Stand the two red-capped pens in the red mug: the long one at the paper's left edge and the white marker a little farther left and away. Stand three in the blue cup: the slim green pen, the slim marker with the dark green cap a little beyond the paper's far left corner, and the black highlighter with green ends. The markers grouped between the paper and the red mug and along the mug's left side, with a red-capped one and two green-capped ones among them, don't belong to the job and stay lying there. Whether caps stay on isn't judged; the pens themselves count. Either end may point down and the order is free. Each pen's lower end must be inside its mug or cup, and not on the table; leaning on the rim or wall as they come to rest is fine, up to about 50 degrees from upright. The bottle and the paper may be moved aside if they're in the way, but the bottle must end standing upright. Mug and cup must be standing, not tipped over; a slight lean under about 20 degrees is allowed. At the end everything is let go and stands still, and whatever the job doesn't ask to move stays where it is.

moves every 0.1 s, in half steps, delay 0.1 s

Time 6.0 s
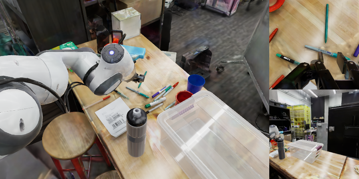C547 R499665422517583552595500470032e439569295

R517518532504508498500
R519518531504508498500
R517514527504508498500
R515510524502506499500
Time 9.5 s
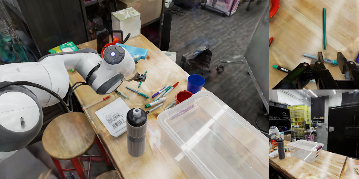C547 R501668427519582553594501465032e437578299

R538558573
R546574580e536616560
R546588582499502494500e536634560
R539594575501504493500
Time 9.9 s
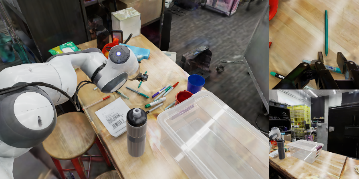C547 R504672432517583553594503466032e441583303

R529596568501504493500
R519586555
R514572544
R511554534
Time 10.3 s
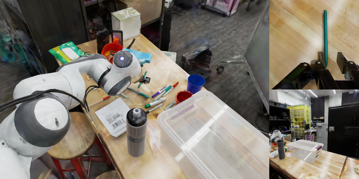C547 R507683438519583552594500465032e443595308

R511540528
R511530524
R512528521e507550510
R512526521e506550508
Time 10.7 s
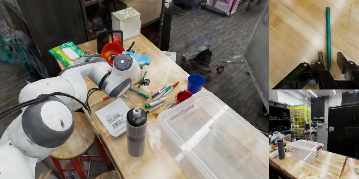C547 R507687439519583552594500465032e445599309

R514528520
R513528518
R512526517
R511524515
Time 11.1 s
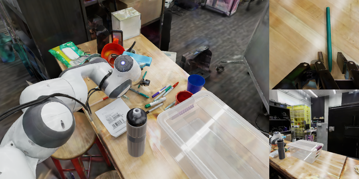C547 R507688440519583553593502464032e445601309

R511520515
R513520514500498496468
R513518514500498496468
R510520513500498496470
